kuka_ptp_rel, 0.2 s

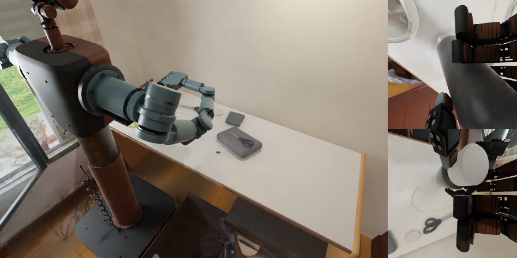R joints 145 -91 38 33 -48 58 -109, 433 -60 255, 0 0 -100, -48 -88 0, 61, tips -68 -67 111, -92 -148 119, -63 -148 116, -14 -81 61, 5 -92 52. L joints -90 -101 -72 63 20 25 127, 413 -39 157, -27 -74 -62, 96 -18 -21, 90, tips -70 63 113, -97 172 112, -70 178 111, -12 82 62, 8 92 53. Camera -352 -734 928, 63 40 -67, 54 -84 0

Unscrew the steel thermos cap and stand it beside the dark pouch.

R: PTP_REL {A1 0.05, A2 0.14, A3 0.20, A4 0.48, A5 -0.40, A6 -0.13, A7 0.53}
R: GRIP(12.6)
L: GRIP(39.9)
